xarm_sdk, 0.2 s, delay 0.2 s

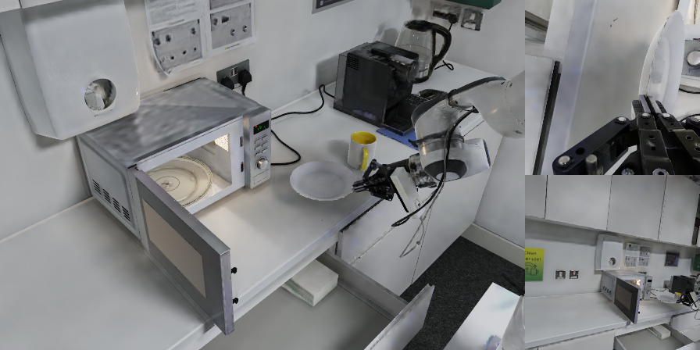R 527 -136 86, 78 29 -55, 52 19 83, 3. Camera -11 796 879, 56 -58 -58, -72 -69 0
arm.set_servo_cartesian([526.8, -136.4, 86.4, 123.4, -0.1, 110.6])
arm.set_gripper_position(24)

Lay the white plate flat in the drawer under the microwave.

arm.set_servo_cartesian([528.0, -136.4, 87.1, 123.2, -0.1, 111.0])
arm.set_gripper_position(0)
